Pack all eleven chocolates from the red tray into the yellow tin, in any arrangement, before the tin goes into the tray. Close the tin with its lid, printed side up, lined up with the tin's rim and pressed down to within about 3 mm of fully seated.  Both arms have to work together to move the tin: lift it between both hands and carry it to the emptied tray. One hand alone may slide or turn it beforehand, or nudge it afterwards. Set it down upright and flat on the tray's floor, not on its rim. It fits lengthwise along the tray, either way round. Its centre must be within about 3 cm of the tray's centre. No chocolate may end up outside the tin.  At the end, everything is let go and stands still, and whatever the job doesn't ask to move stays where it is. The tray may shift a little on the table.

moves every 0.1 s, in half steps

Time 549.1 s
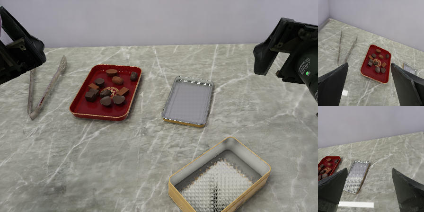C542 R560569365496498600598521504089 L434565362488506599593466514089

R496518478484506509460
R490536455468512518460
R482568414440526533460
R481586385421538547480
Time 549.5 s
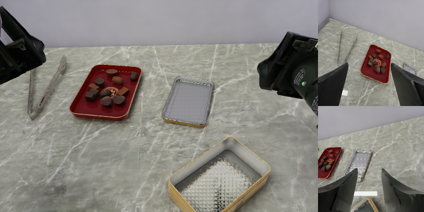C542 R555576358495514599596529500043 L434565362488506599593466514089

R490596374404552555484
R510614370391562554493
R520624374384568551500
R521626376380568549500
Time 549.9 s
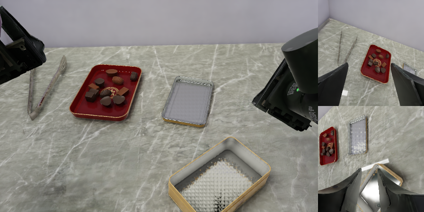C542 R551588343504556583584543467031 L434565362488506599593466514089

R510630370390562550500
R497632366402554549500
R495610390425544539500
R496588416442534532500
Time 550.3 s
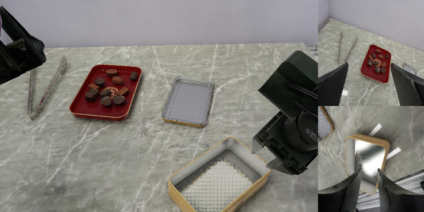C542 R551606326504588548565534432031 L434565362488506599593466514089

R498550450462524520500
R498524474479516512500
R498510487489510505500
R502506489492508503500
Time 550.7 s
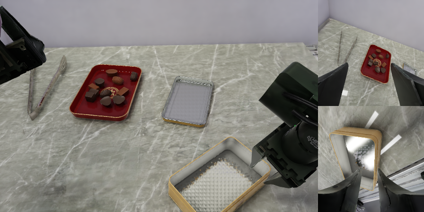C542 R550610322501592538558531425031 L434565362488506599593466514089

R506506491494506499500
R507506493496506498500
R508506494496504498500
R508506494
